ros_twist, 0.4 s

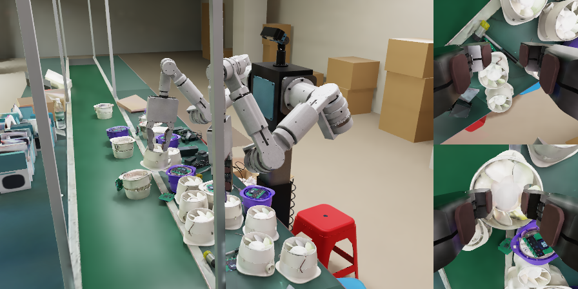R 533 -308 173, 15 -1 -99, -99 3 -15, 66. L 440 432 251, -9 -4 -100, -63 -77 9, 58. Camera 901 1618 908, -32 -88 -34, -94 34 0

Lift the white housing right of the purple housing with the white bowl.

right_twist: {linear: {x: 0.052, y: -0.040, z: 0.108}, angular: {x: -0.47, y: -0.45, z: -0.02}}
right_gripper: {position: 0.101}
left_twist: {linear: {x: 0.003, y: -0.006, z: 0.001}, angular: {x: 0.00, y: 0.00, z: 0.00}}
left_gripper: {position: 0.027}
